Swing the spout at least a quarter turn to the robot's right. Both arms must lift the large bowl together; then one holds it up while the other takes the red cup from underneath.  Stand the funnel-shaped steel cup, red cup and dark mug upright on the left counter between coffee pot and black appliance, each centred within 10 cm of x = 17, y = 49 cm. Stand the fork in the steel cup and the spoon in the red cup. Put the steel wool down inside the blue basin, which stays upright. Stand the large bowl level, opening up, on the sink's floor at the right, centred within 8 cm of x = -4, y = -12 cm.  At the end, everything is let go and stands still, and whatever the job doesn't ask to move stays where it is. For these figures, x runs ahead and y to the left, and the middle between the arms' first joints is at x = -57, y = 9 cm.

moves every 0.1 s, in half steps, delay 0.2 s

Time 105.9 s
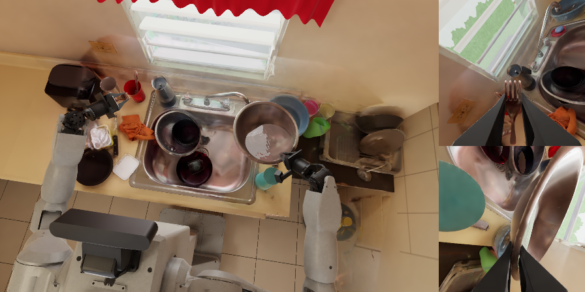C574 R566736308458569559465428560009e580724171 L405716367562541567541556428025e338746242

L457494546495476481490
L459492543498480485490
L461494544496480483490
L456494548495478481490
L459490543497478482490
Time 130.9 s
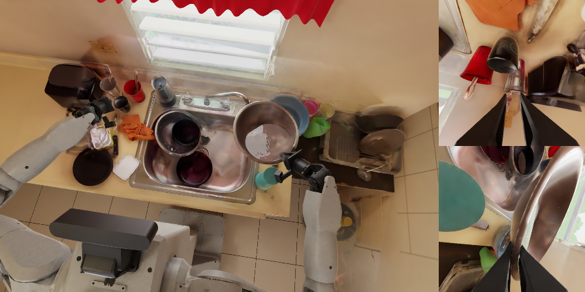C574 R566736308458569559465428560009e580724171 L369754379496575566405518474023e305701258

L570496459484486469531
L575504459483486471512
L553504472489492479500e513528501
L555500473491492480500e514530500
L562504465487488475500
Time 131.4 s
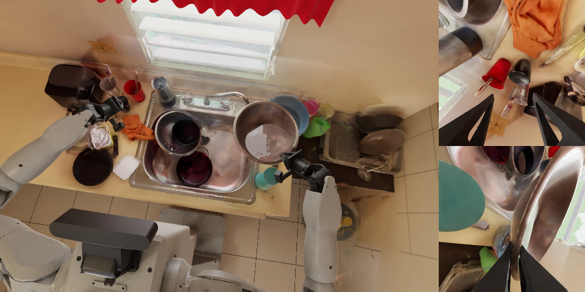C574 R566736308458569559465428560009e580724171 L382751370508583555417536458067e306702259

L552506469488490478500
L558504470490492478500
L560502467487488475500
L549500474489490479500
L557502469489492479500
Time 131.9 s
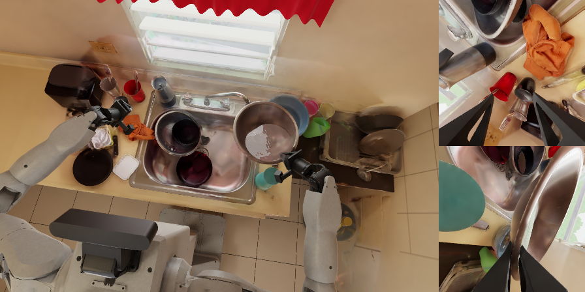C574 R566736308458569559465428560009e580724171 L394752363519586548429545446067e309709259

L562502465487488475500
L550500472489490479500
L557500469489492479500
L562502465485488474500
L550500472489490479500
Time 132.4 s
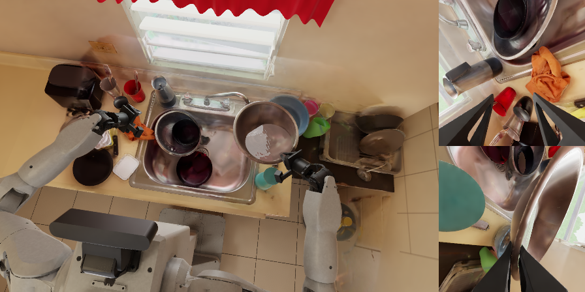C574 R566736308458569559465428560009e580724171 L407753356530586541443551435067e313714259

L555502468490492478500
L560502464488488474500
L549502469489490479500
L556504466488492478500e527542486
L562502465485488474500
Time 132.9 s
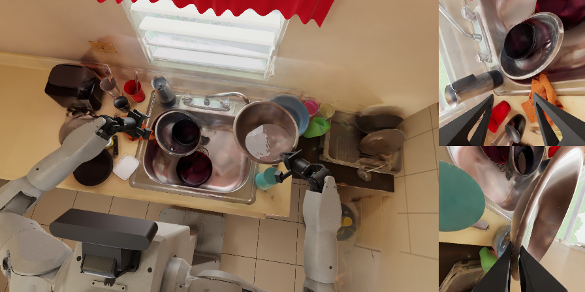C574 R566736308458569559465428560009e580724171 L419753349543583537461553425067e317721257

L554502470488490478500
L558506463488492478500
L562502465487488475500
L548500471488490481500
L556510474488494488500
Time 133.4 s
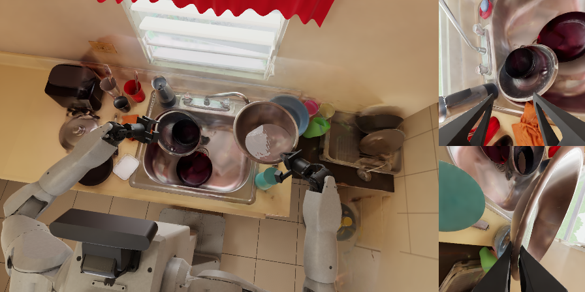C574 R566736308458569559465428560009e580724171 L432754343554577533478551416067e323730253

L564516481489492491500
L557510488493492493500
L559516496493494503500
L559524508492494514500
L561520516493494515500
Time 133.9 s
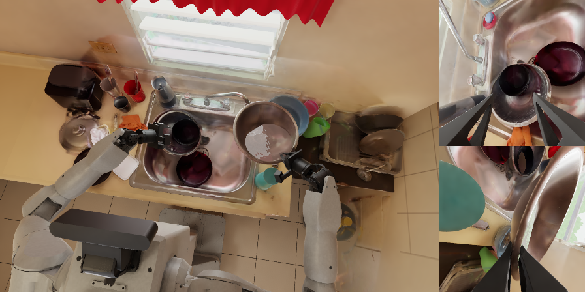C574 R566736308458569559465428560009e580724171 L445758337558576529489543411067e333739253

L568514519496496514500
L566524519495498520500
L564530523492496524500e584508561
L545508523499498513500e564510537
L551506520498498511500
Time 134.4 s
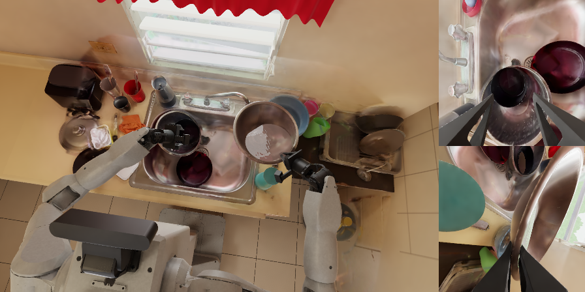C574 R566736308458569559465428560009e580724171 L459768338543587525485534407067e347741264

L553528509493498519500
L560536521494496525500
L551506520497498512500e572506528
L550504522497498512500e576508521
L553526516496496518500
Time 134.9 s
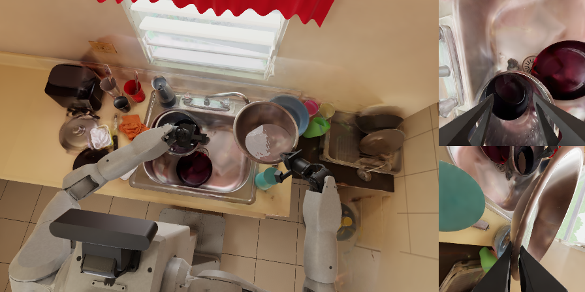C574 R566736308458569559465428560009e580724171 L470776341527594521483526405067e364742275

L563548508490496524500
L552516507494498513500
L544510520499498513500e572496516
L534532525496496521500e582494515
L537554520492496524500
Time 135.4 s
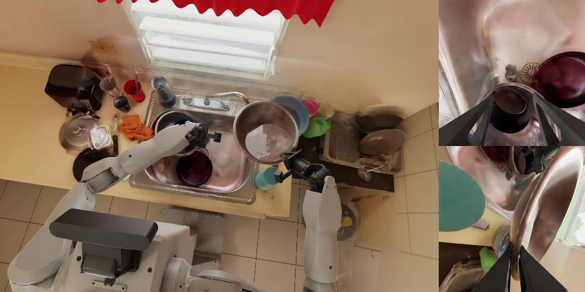C574 R566736308458569559465428560009e580724171 L482783343512598516481518403067e382741281

L538558503488498523500
L525554513492498524500
L511552523495496523500e578488506
L507530516496498514500e553498495
L505528508496498510500
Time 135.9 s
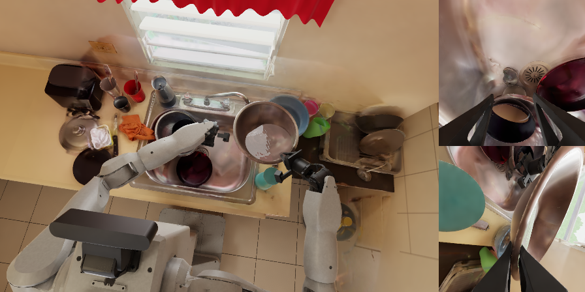C574 R566736308458569559465428560009e580724171 L487798347491599510482508402067e400739284

L504532500495498509500
L500534504495498511500
L501526506496500510500
L505514508497500508500
L505508508
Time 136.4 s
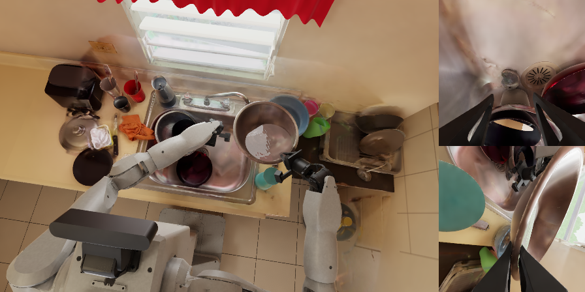C574 R566736308458569559465428560009e580724171 L486807348480598505483502401067e409738283

L502508508500500504500
L500510507500500504500
L499510506500498504500
L501508506500500504500e524500491
L504504505e521500492
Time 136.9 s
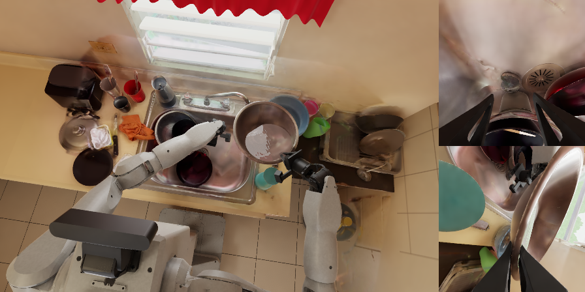C574 R566736308458569559465428560009e580724171 L486811349475597504484500401067e415737283

L507502500
L505502496
hold
hold
hold
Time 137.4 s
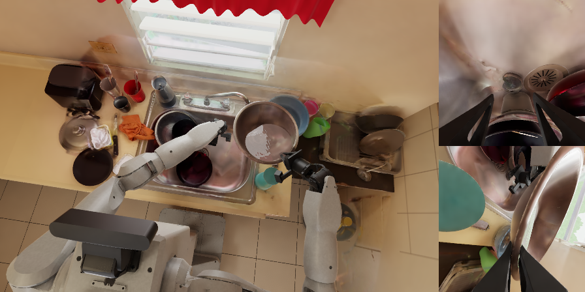C574 R566736308458569559465428560009e580724171 L486811350474596504484500401067e418737282

hold
L496506502500500504500
L492514502500500507500
L485532505503500514500
L481540507504500517500
L488528504503500511500
L493522503500500507500
L494520506501500506500
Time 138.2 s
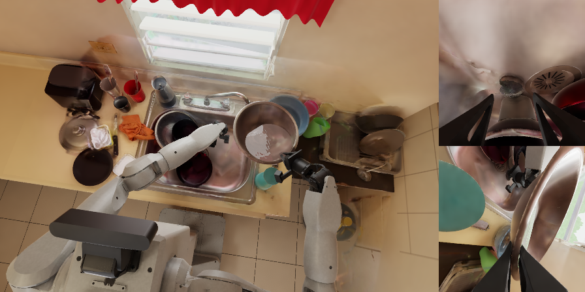C574 R566736308458569559465428560009e580724171 L483819350465594504484499401067e423736281

L490524505501500506500
L493516503502500504500
L496512502
L497514501
L498514499
